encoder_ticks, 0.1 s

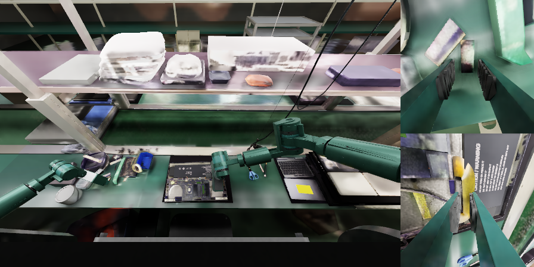R joints -36 94 -9 -67 37 73 9, 371 -81 41, 34 2 -94, 94 4 34, 13. L joints 92 51 -75 -89 -37 71 -10, 346 594 22, 13 -3 -99, -28 -96 -1, 32. Torso joints 14. Base. Camera 60 1 821, 64 0 -77, 0 -100 0
1638,3117,1946,1281,2465,2878,2151,13,3095,2627,1191,1032,1629,2852,1929,32,14,0,0,2048

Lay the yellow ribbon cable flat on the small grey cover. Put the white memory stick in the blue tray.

1637,3117,1948,1291,2469,2871,2142,13,3094,2631,1193,1039,1629,2845,1934,7,14,0,0,2048
